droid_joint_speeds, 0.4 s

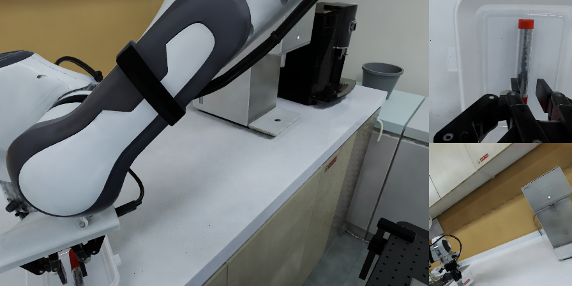R joints 17 28 21 -106 -14 134 64, 522 379 34, 0 0 -100, 34 94 0, 27. Camera 139 464 467, 57 -64 -51, -75 -66 0

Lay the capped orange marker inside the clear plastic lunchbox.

[-0.06, -0.28, 0.08, 0.12, 0.13, -0.36, -0.09, 0.46]
